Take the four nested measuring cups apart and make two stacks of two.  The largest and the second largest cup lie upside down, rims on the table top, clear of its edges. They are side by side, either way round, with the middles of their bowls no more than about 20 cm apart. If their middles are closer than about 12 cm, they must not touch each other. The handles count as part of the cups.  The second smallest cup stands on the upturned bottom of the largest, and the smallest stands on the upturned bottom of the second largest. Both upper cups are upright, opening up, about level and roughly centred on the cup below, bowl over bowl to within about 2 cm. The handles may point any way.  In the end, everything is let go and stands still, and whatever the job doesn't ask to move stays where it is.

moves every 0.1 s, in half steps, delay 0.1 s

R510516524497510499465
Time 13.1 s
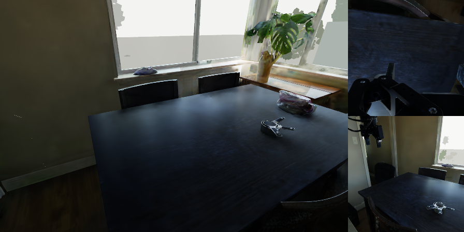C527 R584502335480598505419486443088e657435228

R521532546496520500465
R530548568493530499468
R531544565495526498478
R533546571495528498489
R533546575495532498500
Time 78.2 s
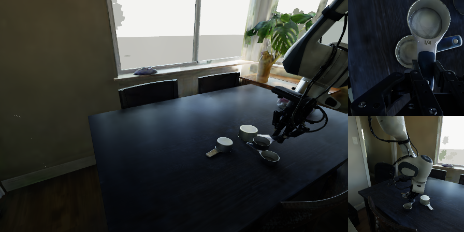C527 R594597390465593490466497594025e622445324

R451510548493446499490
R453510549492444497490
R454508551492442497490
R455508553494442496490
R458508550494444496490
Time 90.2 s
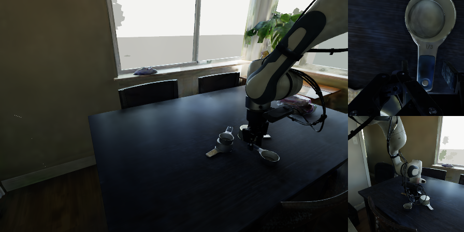C527 R583614398509599485415499447053e607463333

R500504500
hold
hold
hold
hold
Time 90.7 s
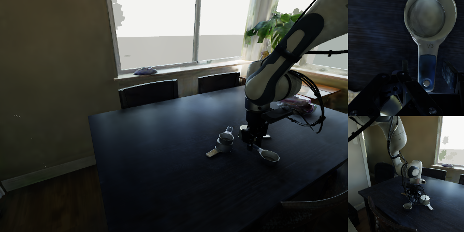C527 R583615398509598485414500448053e607463334

hold
hold
hold
hold
hold
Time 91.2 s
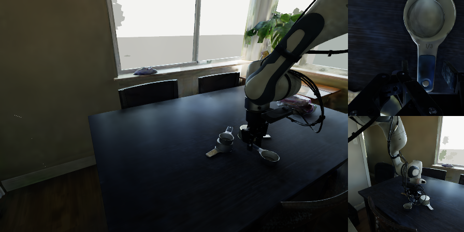C527 R583615398509598485415500448053e607463334

hold
hold
R499500498500500500460
R499500498500500500460
R502500499500500500460
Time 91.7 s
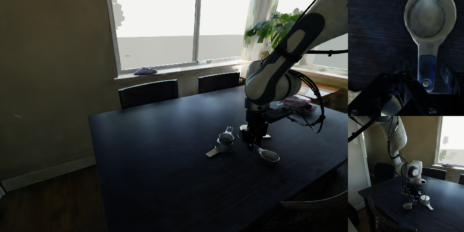C527 R583615398509598485415500448039e608463334

R502500499500500500461
R502500499500500500471
R502500499500500500476
R503472492500500500476
R507444484500500500476
R506414489
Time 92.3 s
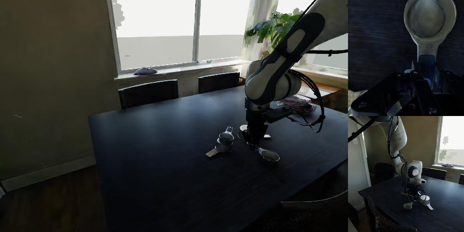C527 R583614398509598485415500448024e608462333

R505392491
R495402519500496500490
R487424542
R480450558501492502490
R475474575499490503490
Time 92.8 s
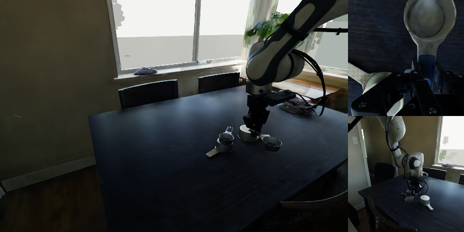C527 R582598403510598485415501448024e609456330

R471490587499488503490
R469500593499488503490
R473510578499490503490
R474514569496490502490
R477514561496490502490
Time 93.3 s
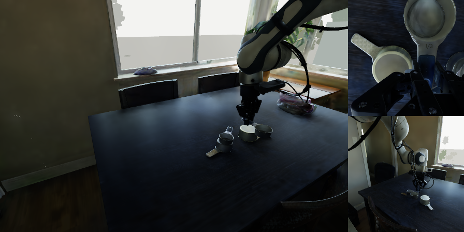C527 R579594416511598486416501446024e608461333

R477510559499490503490
R478510552499490503490
R480508545499490503490
R481508538499490503490
R481508534499490503490
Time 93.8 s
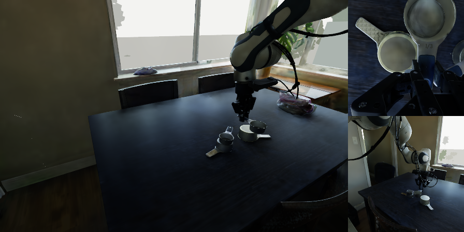C527 R577594423511598485417501445024e607468336

R482508531499490503490
R482508529499490503490
R481508527499490503490
R483508522499490503490
R485508515500492504490
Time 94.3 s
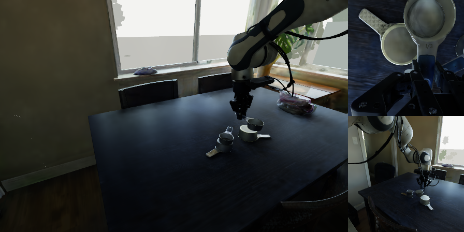C527 R576594427511598485417501444024e607472338

R487508510500492504490
R488508507499492503490
R488506507499492503490
R487506505499492503490
R489506505499494503490
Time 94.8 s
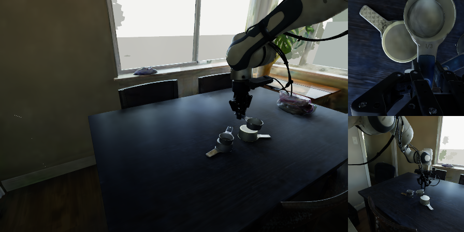C527 R576594428511598485418501442024e606473338

R491506504
R494504500
R496500500
R497498499
R497498497
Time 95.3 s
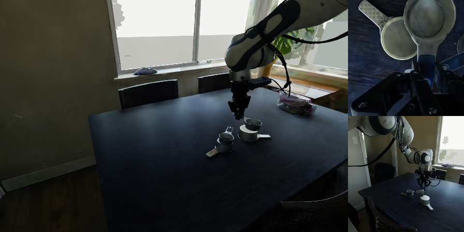C527 R575595429511598485420500441024e606475339

R497498497
R497498497
hold
hold
hold
hold
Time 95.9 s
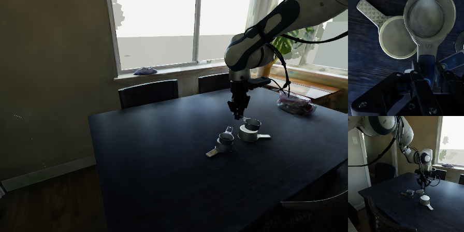C527 R574595429510598485419500441024e606475339

hold
hold
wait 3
R506504521
R511510539
R515516552
